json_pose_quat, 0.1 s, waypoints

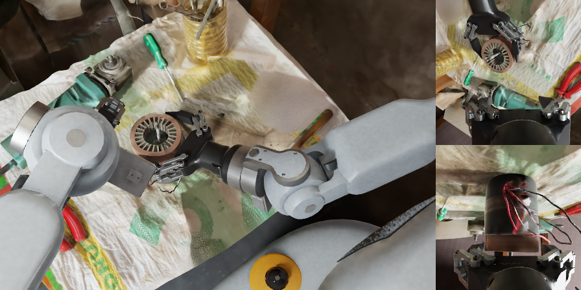R 509 46 104, 88 38 -30, -39 92 0, 101. L 500 135 205, 49 -20 -85, -33 86 -39, 86. Camera 61 227 962, 37 -27 -89, -60 -80 0
{"right": {"position": [0.509, 0.046, 0.104], "rotation": [0.579, -0.160, 0.790, 0.120], "gripper": 0.101}, "left": {"position": [0.500, 0.135, 0.205], "rotation": [0.224, -0.212, 0.938, -0.158], "gripper": 0.086}}

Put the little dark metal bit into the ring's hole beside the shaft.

{"right": {"position": [0.497, 0.041, 0.105], "rotation": [0.576, -0.161, 0.793, 0.119], "gripper": 0.102}, "left": {"position": [0.512, 0.101, 0.208], "rotation": [0.200, -0.251, 0.935, -0.152], "gripper": 0.073}}
